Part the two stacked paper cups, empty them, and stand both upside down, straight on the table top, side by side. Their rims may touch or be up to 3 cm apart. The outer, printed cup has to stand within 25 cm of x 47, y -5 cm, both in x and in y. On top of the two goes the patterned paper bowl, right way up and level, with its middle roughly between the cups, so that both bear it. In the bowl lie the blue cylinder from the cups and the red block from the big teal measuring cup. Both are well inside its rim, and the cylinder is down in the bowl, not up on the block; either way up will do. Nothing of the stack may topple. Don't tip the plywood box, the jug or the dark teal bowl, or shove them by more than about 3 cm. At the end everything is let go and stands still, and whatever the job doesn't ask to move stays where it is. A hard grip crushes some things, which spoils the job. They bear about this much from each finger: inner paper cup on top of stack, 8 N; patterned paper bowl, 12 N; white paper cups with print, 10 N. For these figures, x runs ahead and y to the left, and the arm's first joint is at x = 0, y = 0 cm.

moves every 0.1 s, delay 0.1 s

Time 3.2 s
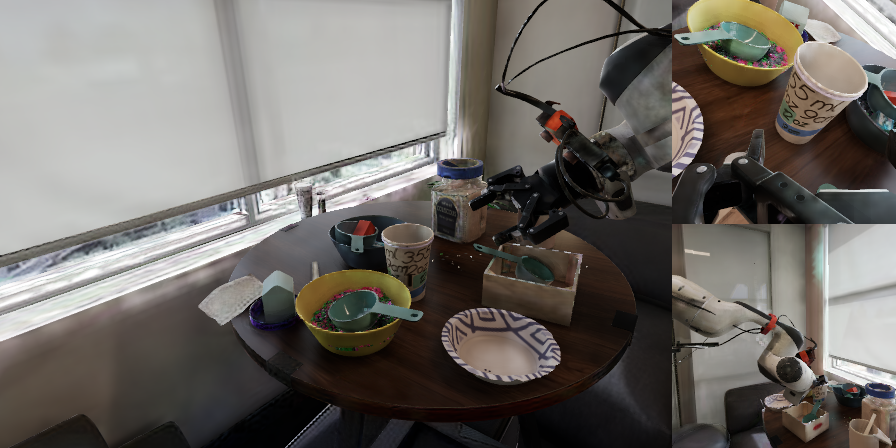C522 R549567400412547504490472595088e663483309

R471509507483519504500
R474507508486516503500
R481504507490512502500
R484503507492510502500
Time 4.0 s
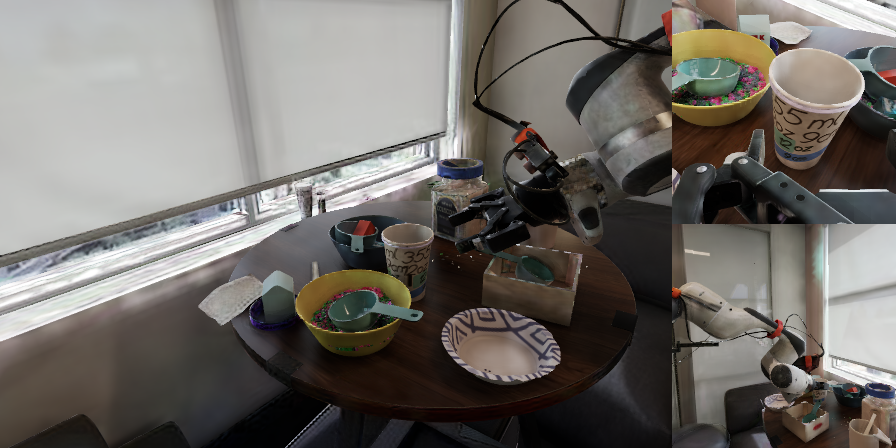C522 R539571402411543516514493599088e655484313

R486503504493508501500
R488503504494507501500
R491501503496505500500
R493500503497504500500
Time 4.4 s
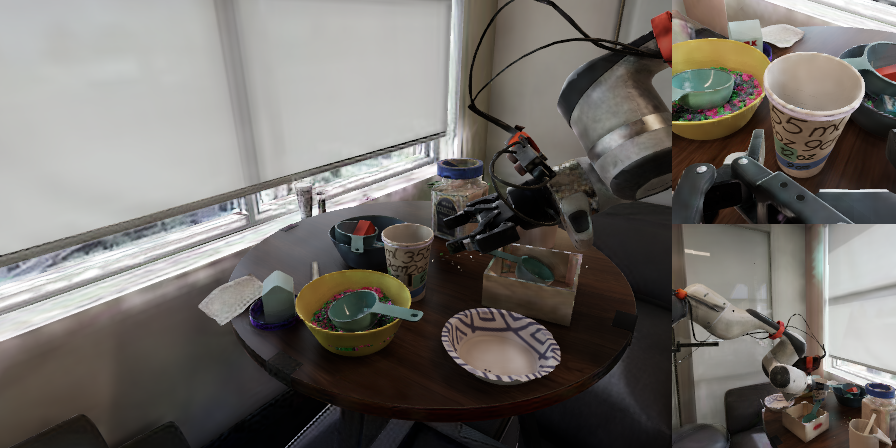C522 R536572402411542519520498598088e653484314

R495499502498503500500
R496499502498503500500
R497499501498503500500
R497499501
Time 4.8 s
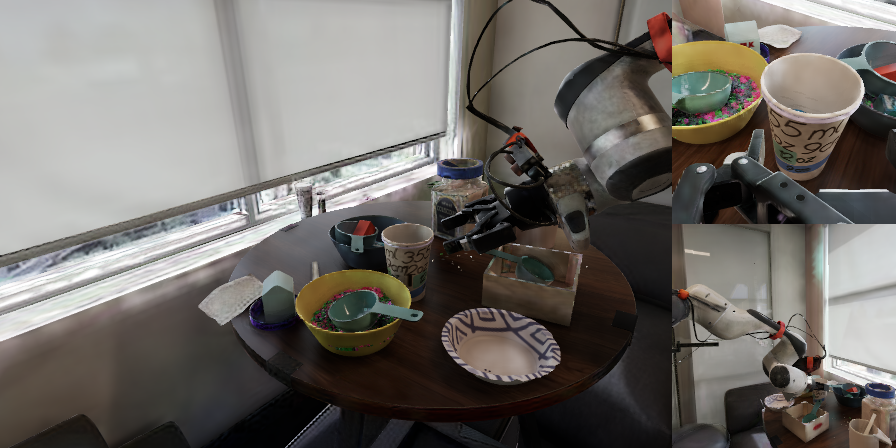C522 R536572403412542520521499598088e652484314

R497500500
hold
hold
hold
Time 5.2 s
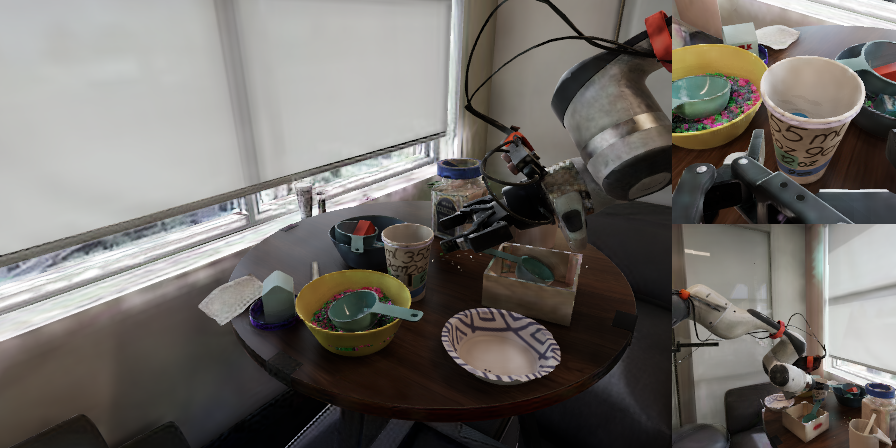C522 R535572403412543521523500597088e651484314

hold
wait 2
R494505499
R486511498
R479516500
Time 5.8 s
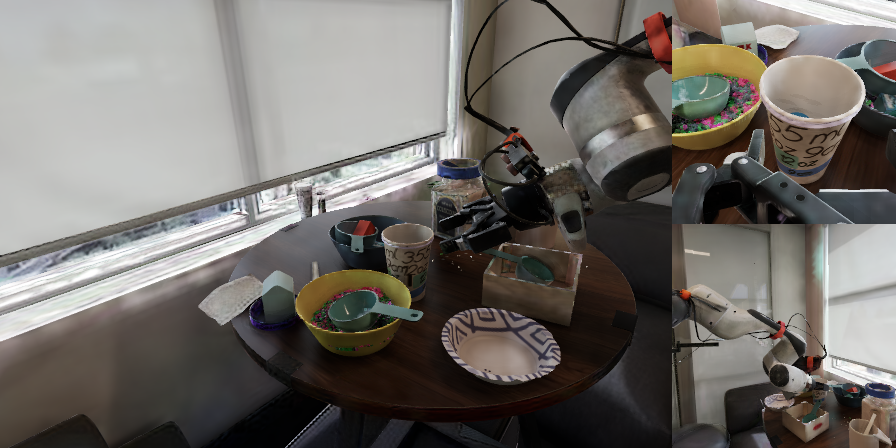C522 R534572403412542521524501597088e650484315

R475518502
R480515504502498499500
R482513506503498499500
R484510507503499500500
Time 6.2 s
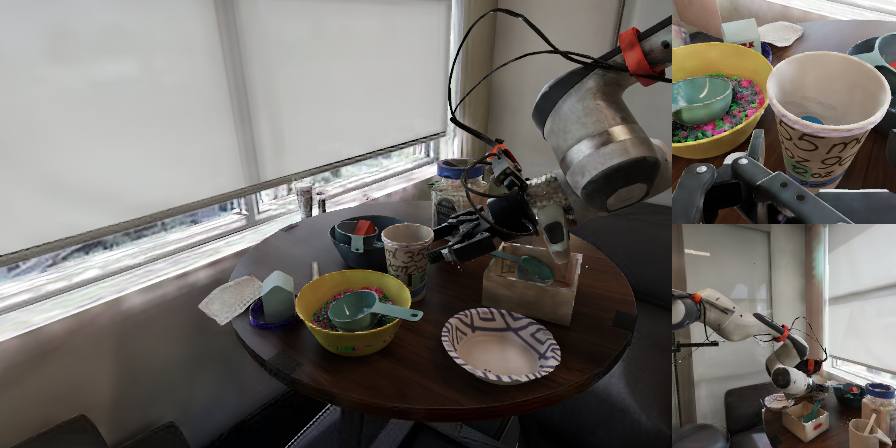C522 R528577402412543521524503597088e645486317

R485507506503499500500
R489504504503498500500
R491504503503498500500
R492503503503498500500
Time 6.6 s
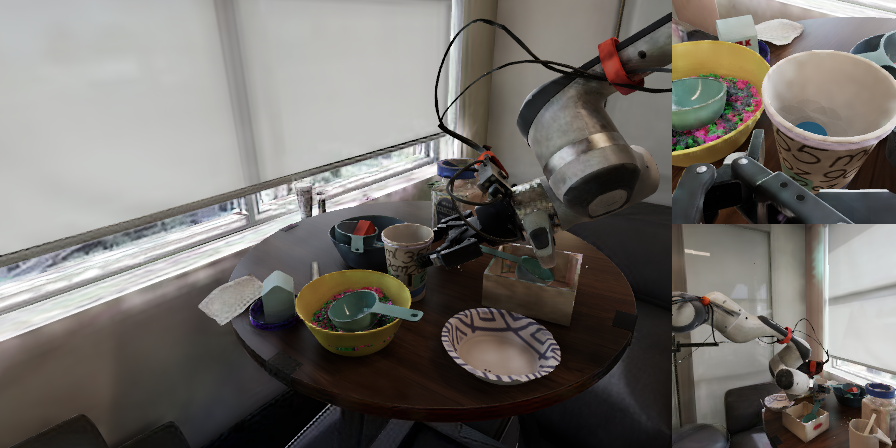C522 R525579404412543521524502597088e641487319

R491504503503499500500
R490504502503499500500
R490505502503498500500
R493504502503498500500
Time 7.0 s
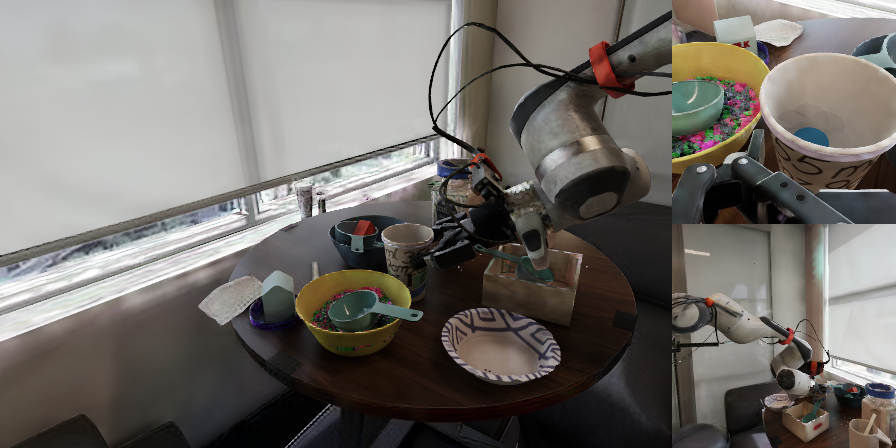C522 R522580404412543521524502597088e639488320

R496502502503498500500
R498501502503499500500
R499499501503499501500
R499499500503499501500
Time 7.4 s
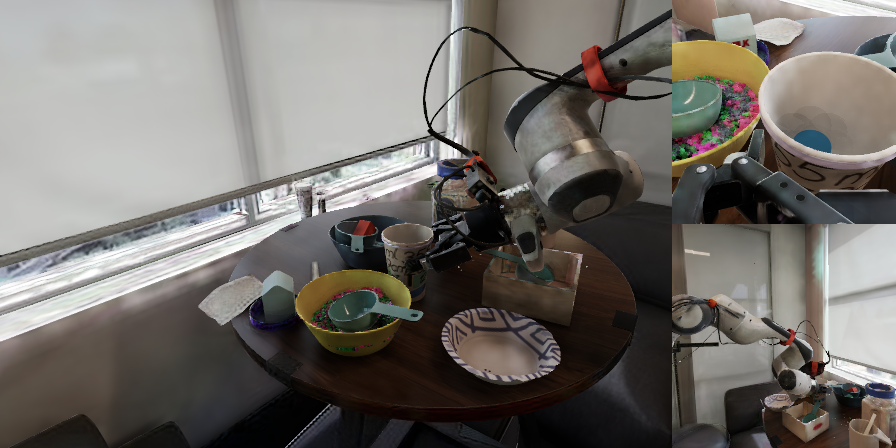C522 R521581405412543521524502597088e637488320

R500499500503498500500
hold
hold
hold
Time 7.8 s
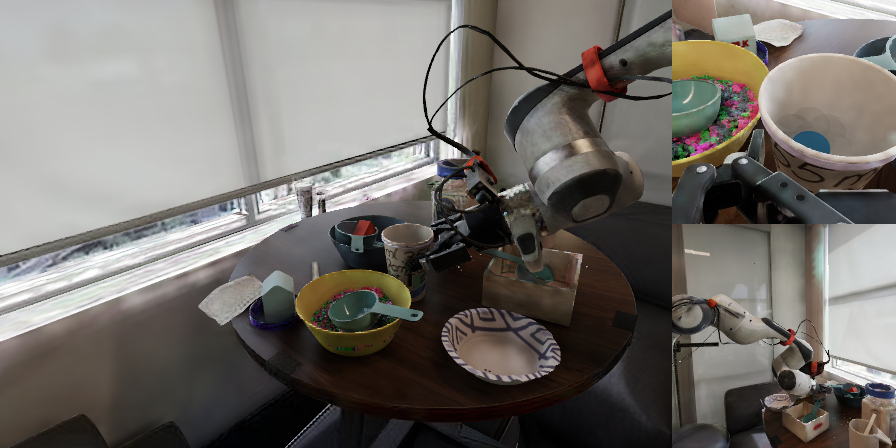C522 R521581405412543521524500597088e637488320

hold
hold
R500500500500499501491
R500500500500500500491
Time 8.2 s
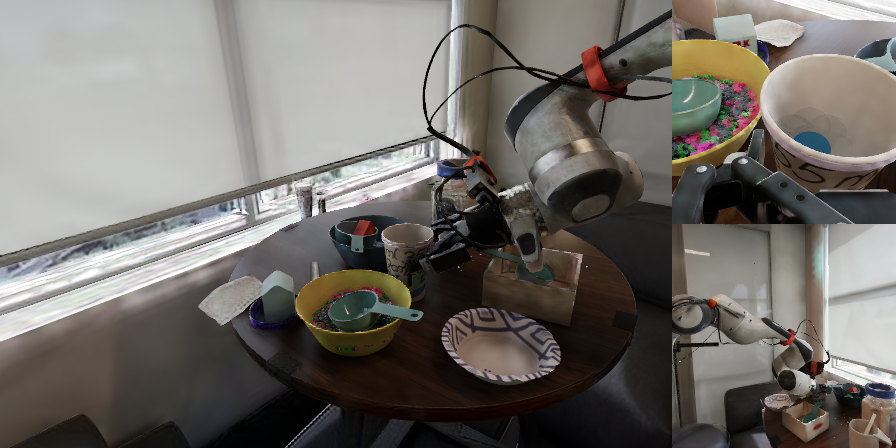C522 R521580405412543521523500597087e637488320

R501501500500500500493
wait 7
R501497501
R501494500
R501484500
R501474500
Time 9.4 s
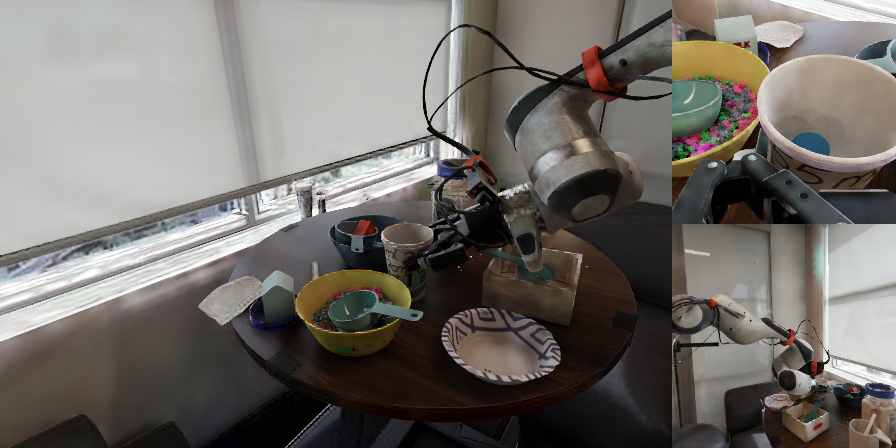C522 R521580405412543521522499597080e638488320

R501460500
R501449499
R501456498
R501467496498502501500
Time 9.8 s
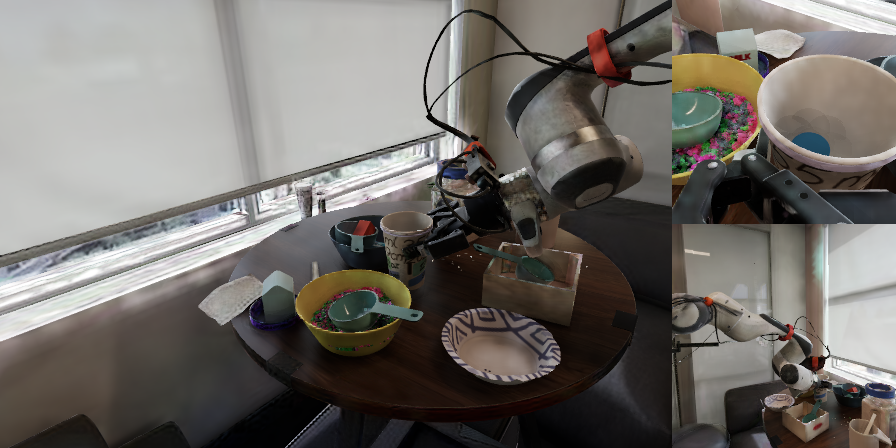C522 R521573406412543520521498598080e640487319

R501481494498502500500
R501491494498502499500
R501494494498502499500
R500494494497502499500
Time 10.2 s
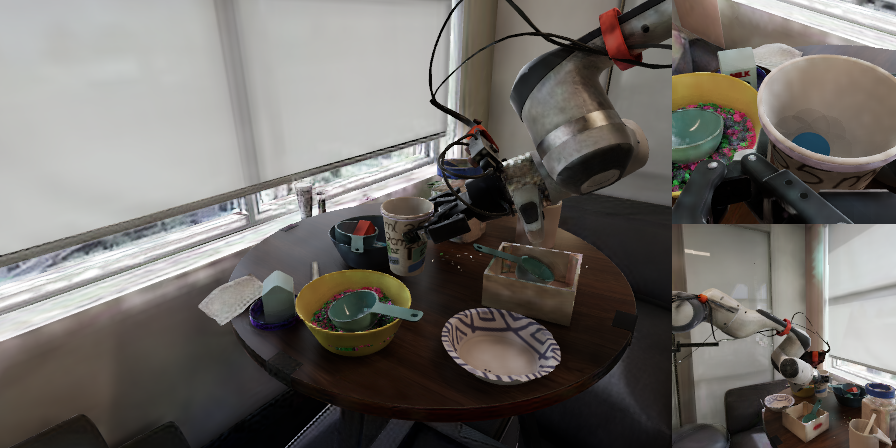C522 R521569406412542520522498598080e642486318

R500493494
R500493495
R501494497
R502498499
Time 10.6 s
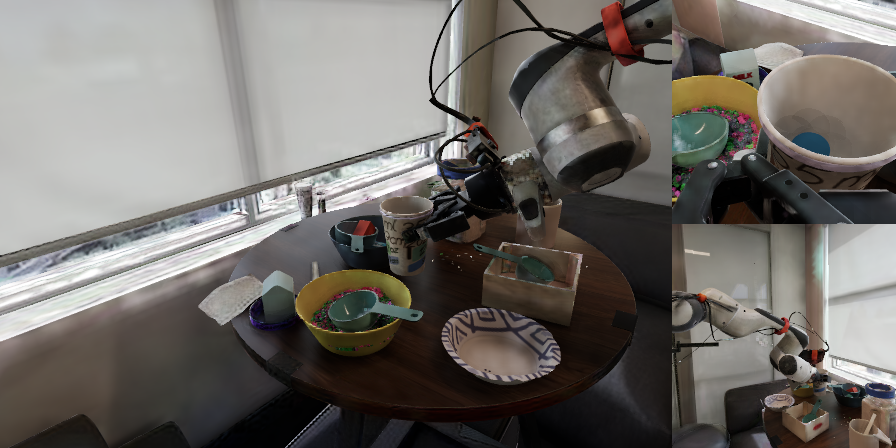C522 R520567405412543521523500597080e643486317

R502501500
R502503499
R502503500
R501502500
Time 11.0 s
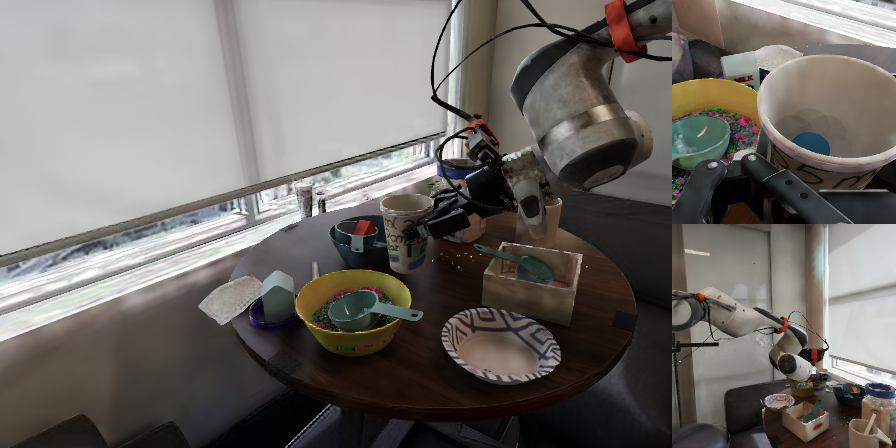C522 R521567405412543521523500597080e643486317

hold
hold
hold
R509477501
R517455502501499501500
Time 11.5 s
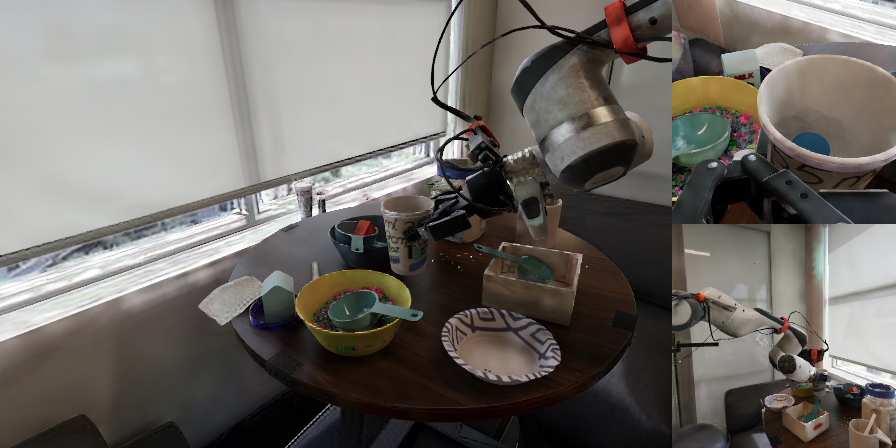C522 R521567405412543520523500597080e644486316

R528436502
R537426501500499502500
R545439499
R548456497
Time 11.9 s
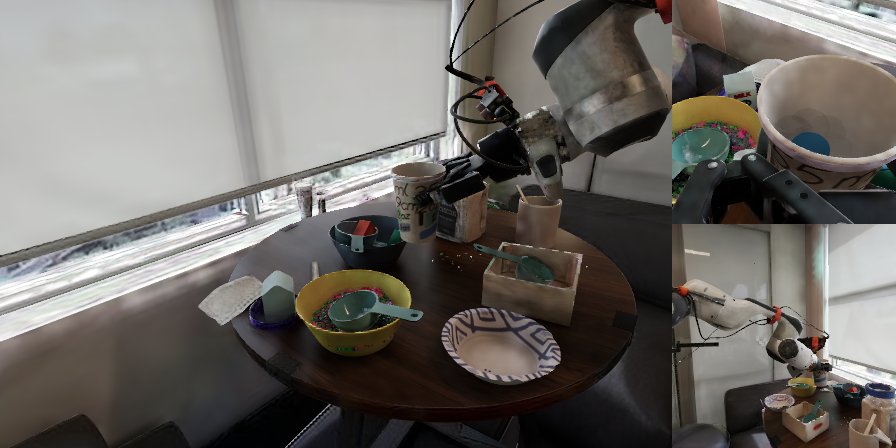C522 R527550407412543520522499598080e653484312

R549472495498498501500
R535487493498497501500
R536494494498497501500
R538498495498497501500
